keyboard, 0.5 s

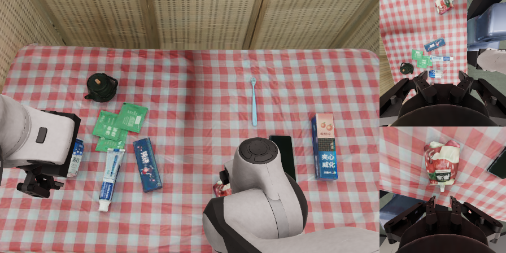R 161 777 38, 11 94 -32, 94 1 34, 40. L -244 522 133, 3 100 4, -10 4 -99, 85. Camera 846, 1 93 37, 100 -1 0

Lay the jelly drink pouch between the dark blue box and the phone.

R> a3 f19 w3 e1
